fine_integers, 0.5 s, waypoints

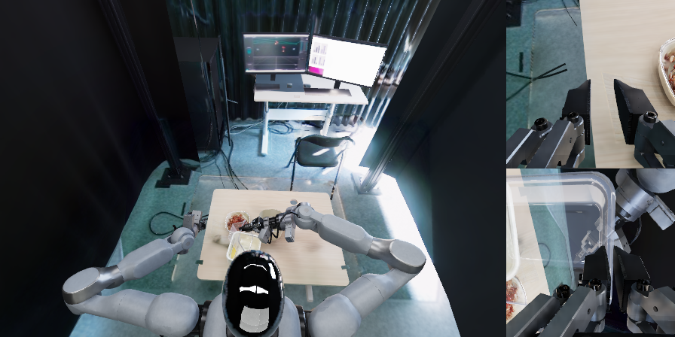R 370 70 329, 0 91 -41, 7 41 91, 8. L 515 300 151, 74 -6 -67, -9 -100 -1, 22. Camera -127 -5 1262, 68 3 -73, 5 -100 0
36991,7032,32863,-982,-26083,-16780,760,51459,30032,15093,28379,-1280,12693,2165

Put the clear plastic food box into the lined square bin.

36940,6933,23533,-1035,-26069,-16697,0,51459,30028,15094,28367,-1252,12694,2172
